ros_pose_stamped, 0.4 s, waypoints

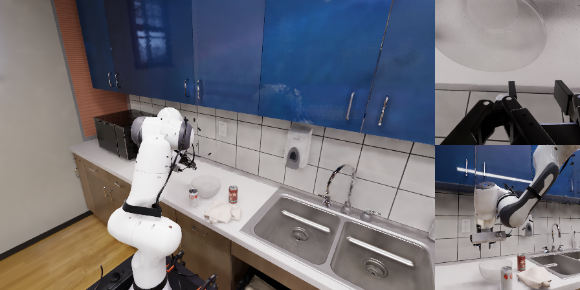R 616 354 194, 64 -10 -76, 6 100 -8, 47. Camera -327 -530 856, 75 55 -37, 59 -81 0
pose: {position: {x: 0.6159, y: 0.3542, z: 0.1944}, orientation: {x: 0.015, y: 0.939, z: -0.047, w: 0.341}}
gripper: {position: 0.0472}

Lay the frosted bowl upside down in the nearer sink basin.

pose: {position: {x: 0.6458, y: 0.4006, z: 0.1382}, orientation: {x: 0.018, y: 0.885, z: -0.102, w: 0.454}}
gripper: {position: 0.0398}
